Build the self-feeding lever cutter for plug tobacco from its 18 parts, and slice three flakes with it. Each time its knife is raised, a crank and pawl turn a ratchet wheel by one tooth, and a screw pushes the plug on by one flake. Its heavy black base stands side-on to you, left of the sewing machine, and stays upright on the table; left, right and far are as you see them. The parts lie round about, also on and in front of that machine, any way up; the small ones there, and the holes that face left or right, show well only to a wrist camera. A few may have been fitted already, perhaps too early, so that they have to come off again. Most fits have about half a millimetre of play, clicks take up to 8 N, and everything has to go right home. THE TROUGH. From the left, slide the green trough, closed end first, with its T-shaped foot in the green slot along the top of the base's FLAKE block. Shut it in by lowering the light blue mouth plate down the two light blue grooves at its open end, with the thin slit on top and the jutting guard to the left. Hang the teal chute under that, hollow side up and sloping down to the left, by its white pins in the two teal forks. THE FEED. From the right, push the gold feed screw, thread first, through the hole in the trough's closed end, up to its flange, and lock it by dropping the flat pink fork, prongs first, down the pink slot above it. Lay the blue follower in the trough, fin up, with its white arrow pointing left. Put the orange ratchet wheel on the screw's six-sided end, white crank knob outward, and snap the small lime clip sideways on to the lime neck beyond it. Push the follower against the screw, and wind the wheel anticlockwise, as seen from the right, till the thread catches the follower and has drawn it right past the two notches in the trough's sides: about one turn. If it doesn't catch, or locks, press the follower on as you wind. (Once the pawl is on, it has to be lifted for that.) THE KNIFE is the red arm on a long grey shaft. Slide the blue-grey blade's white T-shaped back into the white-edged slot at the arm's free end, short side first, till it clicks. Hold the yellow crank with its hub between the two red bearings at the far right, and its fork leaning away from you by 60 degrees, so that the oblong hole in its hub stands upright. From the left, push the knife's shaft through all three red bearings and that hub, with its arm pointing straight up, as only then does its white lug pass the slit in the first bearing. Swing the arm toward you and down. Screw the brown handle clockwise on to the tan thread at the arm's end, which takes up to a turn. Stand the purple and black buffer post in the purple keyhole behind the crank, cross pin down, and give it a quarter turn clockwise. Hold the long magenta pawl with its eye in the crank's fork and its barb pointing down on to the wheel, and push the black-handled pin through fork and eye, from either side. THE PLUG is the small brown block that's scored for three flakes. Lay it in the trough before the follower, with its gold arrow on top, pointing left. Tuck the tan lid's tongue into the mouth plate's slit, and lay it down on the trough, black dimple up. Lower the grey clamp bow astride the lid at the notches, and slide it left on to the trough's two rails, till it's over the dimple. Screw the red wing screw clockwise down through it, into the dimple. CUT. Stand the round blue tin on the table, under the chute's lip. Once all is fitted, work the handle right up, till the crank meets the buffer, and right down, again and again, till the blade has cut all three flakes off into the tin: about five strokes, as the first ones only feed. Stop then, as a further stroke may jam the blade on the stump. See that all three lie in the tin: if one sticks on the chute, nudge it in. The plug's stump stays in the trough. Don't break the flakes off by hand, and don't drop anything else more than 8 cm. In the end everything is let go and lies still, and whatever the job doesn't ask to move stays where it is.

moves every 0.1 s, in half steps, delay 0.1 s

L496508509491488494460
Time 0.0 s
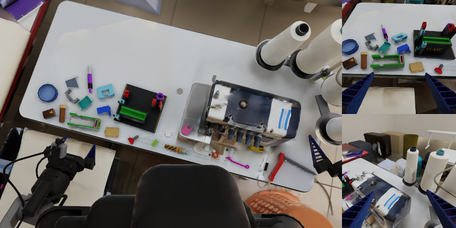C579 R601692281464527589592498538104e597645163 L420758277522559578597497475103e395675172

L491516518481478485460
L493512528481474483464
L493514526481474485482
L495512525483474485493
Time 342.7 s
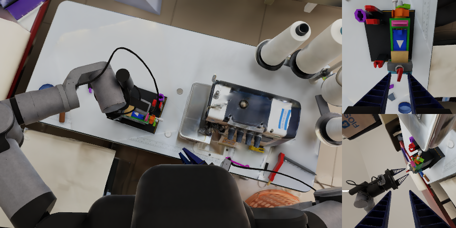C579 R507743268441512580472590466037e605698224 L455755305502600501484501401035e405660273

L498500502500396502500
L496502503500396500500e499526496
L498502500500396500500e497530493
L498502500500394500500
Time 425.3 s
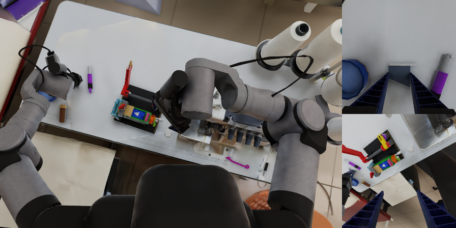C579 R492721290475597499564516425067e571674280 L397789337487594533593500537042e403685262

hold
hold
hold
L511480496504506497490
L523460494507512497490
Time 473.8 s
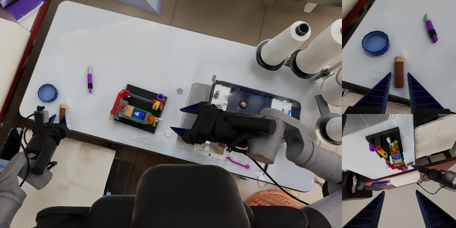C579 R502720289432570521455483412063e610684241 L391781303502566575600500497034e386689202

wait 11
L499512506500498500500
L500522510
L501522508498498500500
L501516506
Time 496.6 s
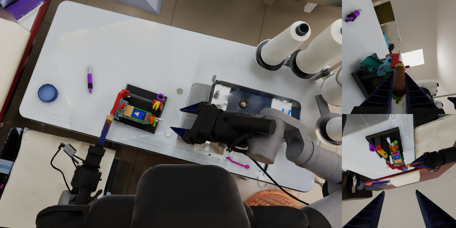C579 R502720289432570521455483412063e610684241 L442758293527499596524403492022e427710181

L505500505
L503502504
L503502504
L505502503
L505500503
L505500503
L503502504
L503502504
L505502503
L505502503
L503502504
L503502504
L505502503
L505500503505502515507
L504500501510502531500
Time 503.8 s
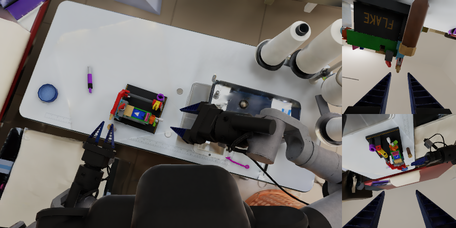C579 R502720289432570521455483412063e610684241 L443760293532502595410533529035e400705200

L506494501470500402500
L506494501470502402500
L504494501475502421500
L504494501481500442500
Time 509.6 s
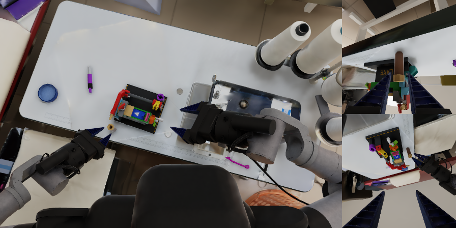C579 R502720289432570521455483412063e610684241 L439776287544574551424500565035e379679210

hold
hold
L505510505
L510516510
L510514510
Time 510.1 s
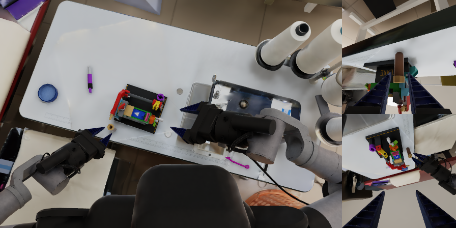C579 R502720289432570521455483412063e610684241 L440777288544574551424500565035e380680211

L507514507
L507512507500500500500
L505510505
L502508502
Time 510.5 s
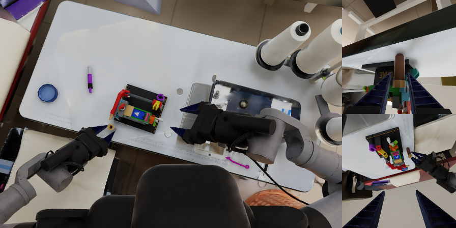C579 R502720289432570521455483412063e610684241 L441779289544574551424500565035e381683212

L502506502
L505508503
L505508505
L505510505
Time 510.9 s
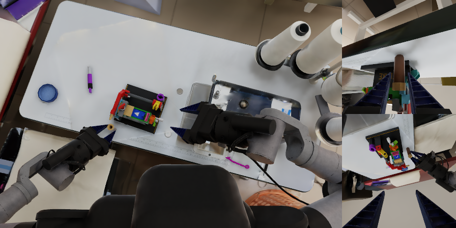C579 R502720289432570521455483412063e610684241 L442780290544573551424500565035e382684212

L503506504
L500504500500500500465
L500502498500500500465
L500502498500500500478
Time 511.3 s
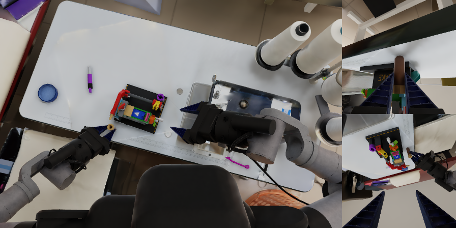C579 R502720289432570521455483412063e610684241 L442781291544573551424500565022e382685213

L500502500500500500479
L500500500500500500479
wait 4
R498500500506492497470 L504490499502502502490
R496500501511486494470 L506478499505506503490
R494500503511484494482 L510470500509508502490
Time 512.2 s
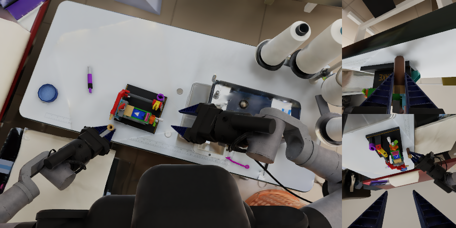C579 R502720289432570521458486410044e610684241 L443780290544573552425499566022e382685212

R496498501509486494500 L506476501507506503490
R496498503511484494500 L512480500509508504490
R494498501513480492500 L516478501516514507490
R496500503513480492500 L520478498518516507490
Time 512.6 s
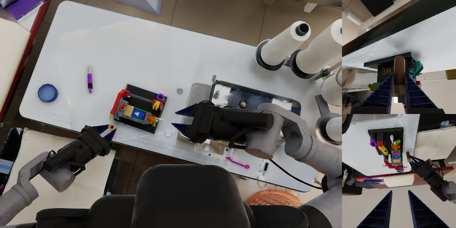C579 R501720289433572519469496405033e609682245 L445775290545571553430492571022e382684210

R494498501513480492500 L520476500518516509490
R494500501513480492500 L522476500518516509490
R492498501515480493500 L522476500518516507490
R494498501513480494500 L522478500518516507490
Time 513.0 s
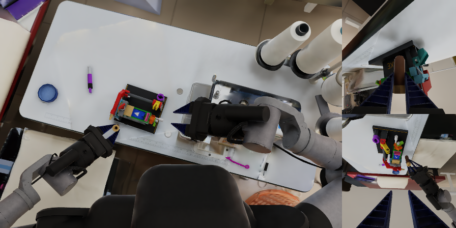C579 R500719290435574516485509401033e607680250 L449771290548567557441477577022e382684207

R494498499513480494500 L522476500518516509490
R493498503513480492500 L522476500518516509490
R492500501513478492500 L520476500518516507490
R493500503515478493500 L520476500518514507490
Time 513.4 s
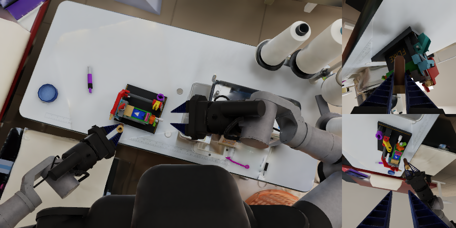C579 R498719290437576514501519402033e605679254 L453766290550563559452463580022e383685205

R494502501513480495500 L522476498518514509490
R494504501513478495500 L522476498516516509490
R494506503513478494500 L520476498516516509490
R493504503513480494500 L522476500518516509490
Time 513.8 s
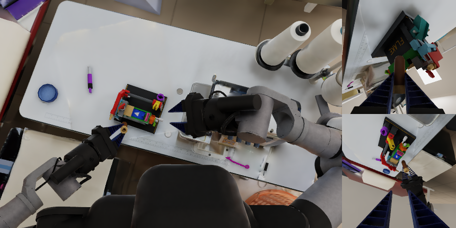C579 R497720291438577512518529406033e603679257 L458762289553559561464450579022e383685204

R494502501507488497500 L516486499511508504490
R496504501506488497500 L514484499511508504490
R494506501509480496500 L516480501516512507490
R493506503513478495500 L523476502520514509490
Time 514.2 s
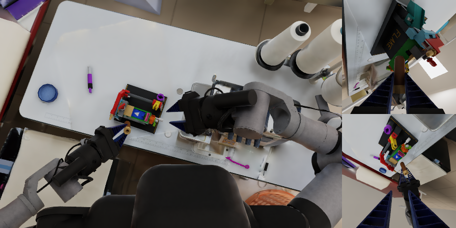C579 R496721291439578510530535411033e602678259 L461759289555556562473441576022e383685204

R496504503508488499500 L514484501511510504490
R496504501508488499500 L514482501511510504490
R494506501509482496500 L519478503516512507490
R493506503511478496500 L525474502520514507490
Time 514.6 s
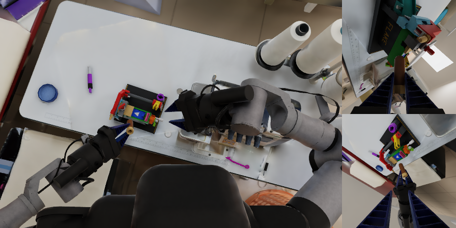C579 R496722292439579509540540418033e600678261 L464755289557553563483433572022e383685204

R496504503507486497500 L514484501511508504490
R496504501507488497500 L514486501511508506490
R494506501512482498500 L521480502516512509490
R493508503512478498500 L523476502520514509490
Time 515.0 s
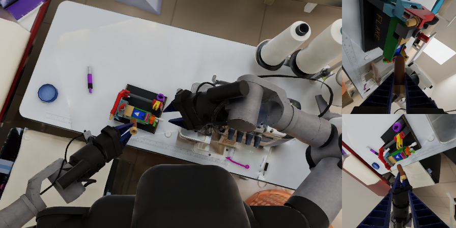C579 R495722292440580508551546427033e598678263 L467752289559549564492425566022e384686203

R494504503506486497500 L514484501513508504490
R496504503507488497500 L516484501511508504490
R494506501511482496500 L521480502516512507490
R494508501511478496500 L525476502518514509490
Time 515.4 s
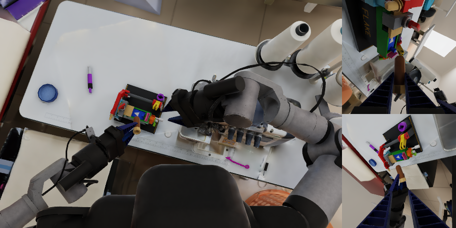C579 R494723293441580506559548435033e596678265 L470749290561546564499419559022e384686204

R494504503508486499500 L514484501511510504490
R496504503508488499500 L514484501513510504490
R494506503511482496500 L519480503518512507490
R493506503513478495500 L525476502520512509490
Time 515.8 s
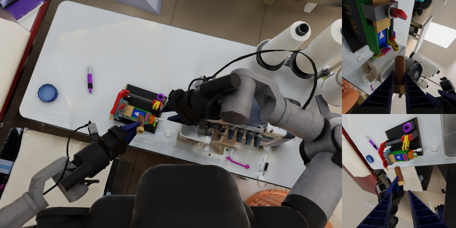C579 R493724294442581505568552448033e594678267 L474745290564542564509413548022e384686205

R494504503508486499500 L516484501513508506490
R496504503506488497500 L514486499511508504490
R496506501509484496500 L516482501513510506490
R494506501510482498500 L520478500516512507490
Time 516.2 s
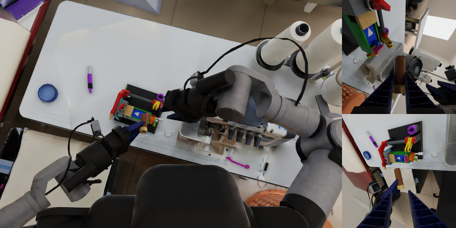C579 R492725294443582504574554460033e592677269 L477742290567539564516409539022e384687206

R494506501507484497500 L516482501515510505490
R496504503507486497500 L514486501513508506490
R496502501508486499500 L514486499511508504490
R496504501506488499500 L514486499511508504490
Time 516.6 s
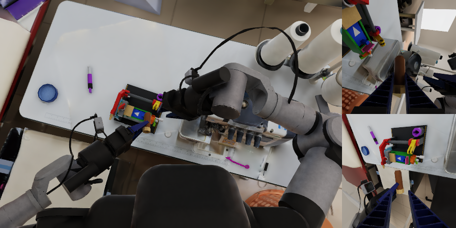C579 R491726295444583503579555472033e590677270 L480739290569536563522407529022e384687207

R496504501506490497500 L512486500511506504490
R496504501506490497500 L512486500509506502490
R496504501506490499500 L510488500509506502490
R498502500504494499500 L508492501507504503490
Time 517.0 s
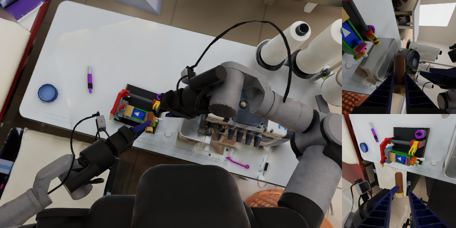C579 R491727295445583502581555480033e588677271 L482737290570534562526406522022e384687208

L508492501507504503490
L508490501507504503490
L508490501506504501490
L508492499506504501490
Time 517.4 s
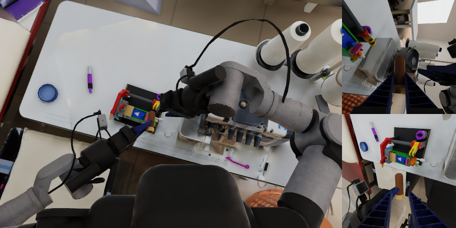C579 R490727295445583502582555481033e588677271 L483736290571533562528406518022e384688209

L506494499504504501490
L506494501504504501490
L506492501505504503490
L506492499505504503490
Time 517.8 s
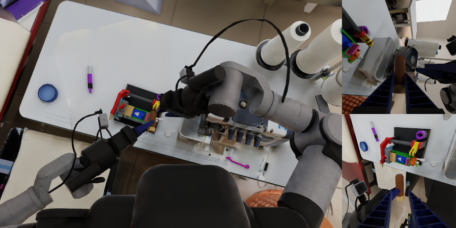C579 R490727295445583502582555481033e588677271 L484735290572532561529406515022e384688209

L506494499506502501490
L506494499506502501490
L504494499504502501490
L504494501504504501490
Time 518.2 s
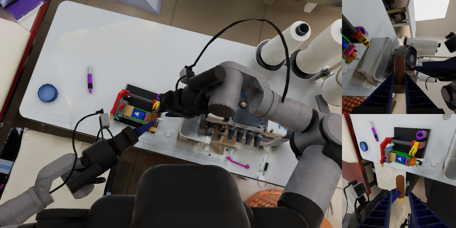C579 R490727295445583502582555481033e588677271 L485734290573531561530405511022e384688210

L506494501504504501490
L506494501504504501490
L502496500
hold
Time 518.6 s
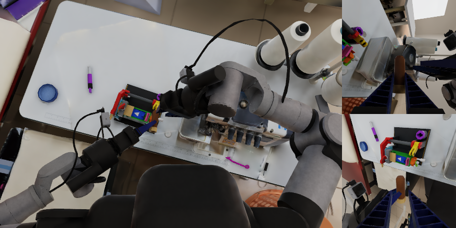C579 R490727295445583502582555481033e588677271 L486734290574530561531405509022e384688211

hold
hold
R496508501
R492514499
R490516500
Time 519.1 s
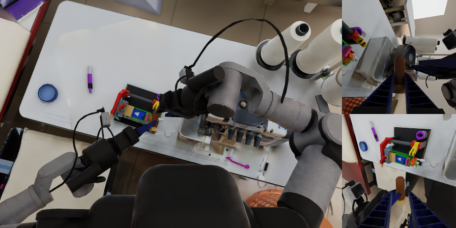C579 R490728295445584502582554482033e587677272 L486733290574530560531405508022e384688211

R492514499
R494512499
R494510499
R494510499
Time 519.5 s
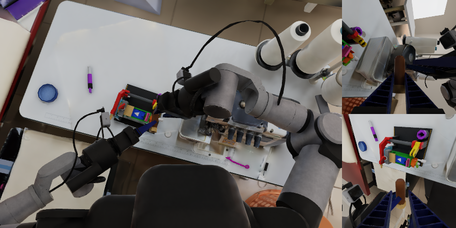C579 R488730295445584502582554482033e586679272 L486733290574530560531405508022e384688211

R494510501
R494510501498500498500
R496510501
R496506501
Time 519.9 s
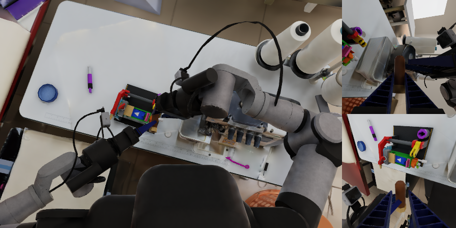C579 R487732295446584501582554482033e585679272 L486733290574530560531405508022e384688211

R496506501
R496506501
R498504500
R498504500
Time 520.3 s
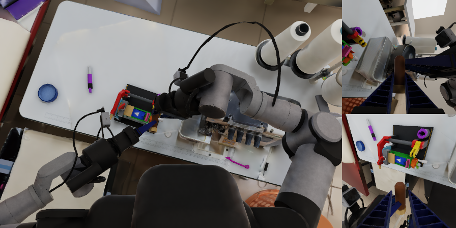C579 R487733295446584501583553482033e584680272 L486733290574530560531405508022e384688211

R496504501
R496506499
R496506501
R496506501
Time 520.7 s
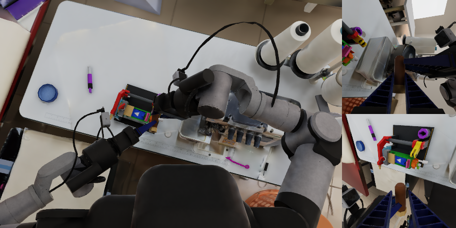C579 R486734295446584501583553482033e583680272 L486733290574530560531405508022e384688211

R496506501
R496506499
R496506499
R498506500
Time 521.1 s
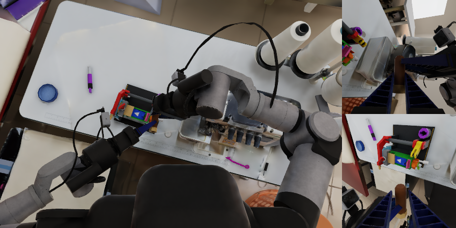C579 R485735295446584502583553482033e583681272 L486733290574530560531405508022e384688211

R500504500500502500466
R500502500500502500466
R498500500500502502478
R500500500500500502479
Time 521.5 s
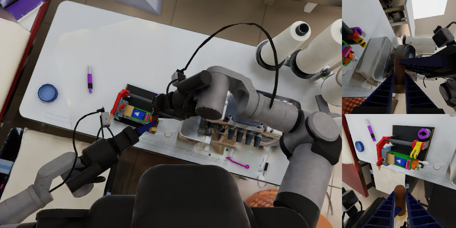C579 R485735295446584502583553482022e583681272 L486733290574530560532405508022e384688211

R500500498498500500479
hold
hold
hold
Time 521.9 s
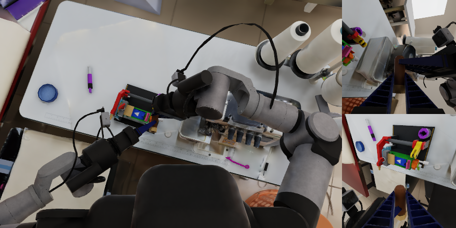C579 R485736295446584502582554482022e583681272 L486733290574530560532405508022e384688211

hold
L502500500500500500514
L502500500500500500510
L500500500500500500508
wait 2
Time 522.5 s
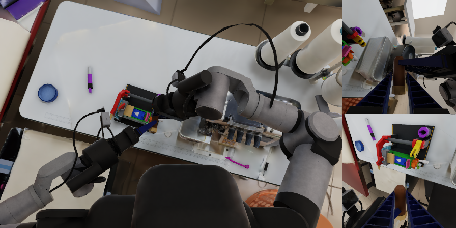C579 R485736295446584501583553481022e583681272 L486733290574530560531405508031e383687210

hold
L491498494
L481494487
L478490482
L481490483
L481492483
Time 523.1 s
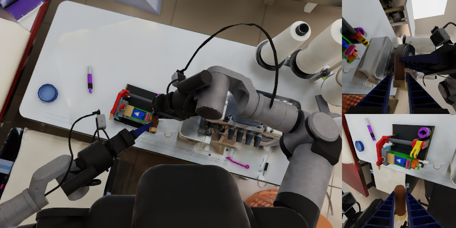C579 R485736295446584501583553481022e583681272 L482732287574530560532406508031e382684207

L479492484
L479492484
L483492485
L490494490
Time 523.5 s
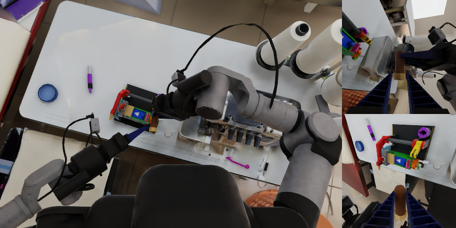C579 R485736295446584502583553481022e583681272 L478730285574530561532406508031e380679205

R498498498508486501490 L496496499496512501500
R497498496516470499490 L497498505490524502500
R497500493518466499490 L496500513490530502500
R499500492518466499490 L498502511490530502500
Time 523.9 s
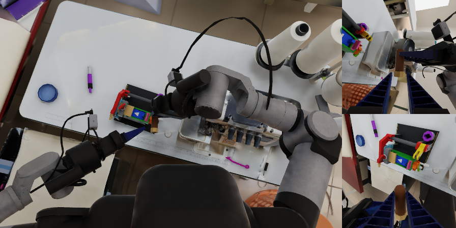C579 R485735295446584501584554501022e582680273 L477730284581533548533406509031e377671215

R498500490518466499490 L496504511490530502500
R496500491518466499490 L496502511490530502500
R498500490516464499490 L496504513491530504500
R498500490516464497490 L496502513491528504500
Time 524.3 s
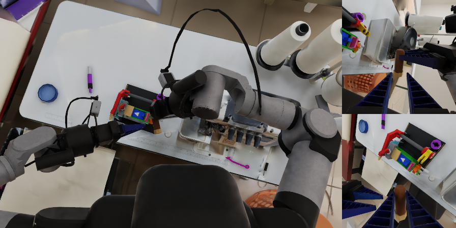C579 R484735293446584498580552530022e581679274 L477730286589537526536407510031e377664231

R499502496510482498490 L496502509496516501500
R499500494510480498490 L497502505
R499500492514470499490
R498500490516466499490
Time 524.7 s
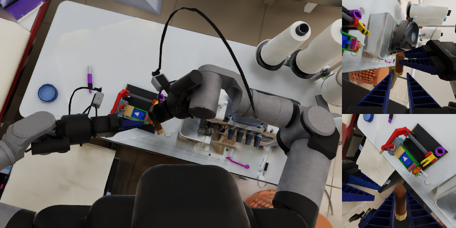C579 R484735293448585497575547546022e579678276 L477730288591538520537407508031e378663237

R498500490518466499490
R498500490518464499490
R499500492516464499490
R499500492516464497490
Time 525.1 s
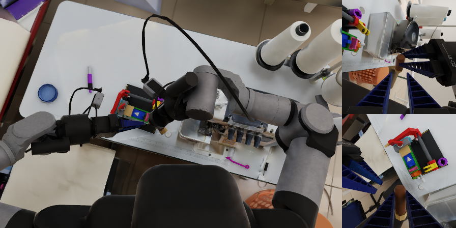C579 R483735291449586495557538572022e578676277 L477730287591537519537407509031e378663237

R499500492516466497490
R498500490516464499490
R499502492518464499490
R498500490516464499490
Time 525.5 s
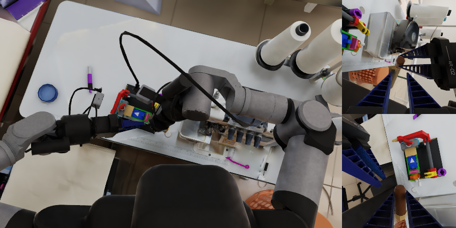C579 R483735290452587493537527589022e576674278 L477730287591537519536407509031e378663237

R498500490516464497490
R499500492516466497490
R499502492518464499490
R499502492516464499490
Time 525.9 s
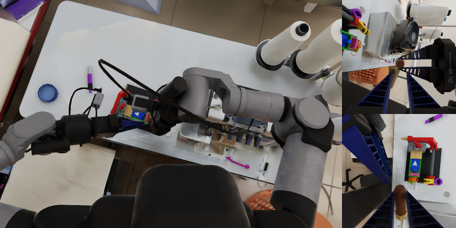C579 R483735289455589492512515598022e574673280 L477730287591537519536407509031e378663237

R499500492516464497490
R499500494516464497490
R499500492516464499490
R501502494510480498490
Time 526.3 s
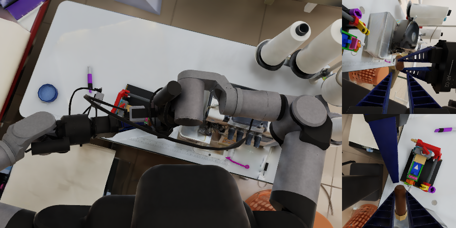C579 R482735288458590491486503599022e572671281 L477730287591537519536407509031e378663237

R501502496
hold
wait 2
L515506503
L527512505
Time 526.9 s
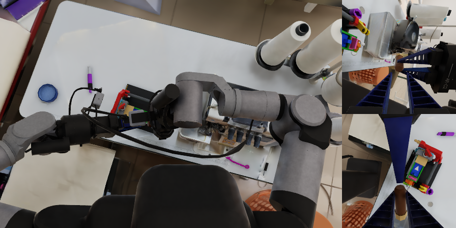C579 R482735288459591492483501599022e572671281 L477730287591537519536407509031e378664237

L526510507
L520508507
L518508507
L515506505
